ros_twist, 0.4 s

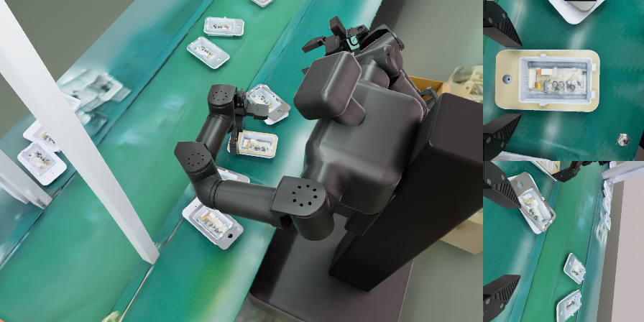R 265 -460 139, 76 29 -58, 35 -94 0, 108. L 347 -104 18, -5 -1 -100, -27 96 0, 108. Camera -8 586 1219, 23 -45 -86, -90 -44 -1

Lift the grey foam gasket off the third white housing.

right_twist: {linear: {x: 0.000, y: 0.000, z: 0.000}, angular: {x: 0.00, y: 0.00, z: 0.00}}
right_gripper: {position: 0.108}
left_twist: {linear: {x: 0.001, y: -0.002, z: 0.001}, angular: {x: 0.00, y: 0.00, z: 0.00}}
left_gripper: {position: 0.088}
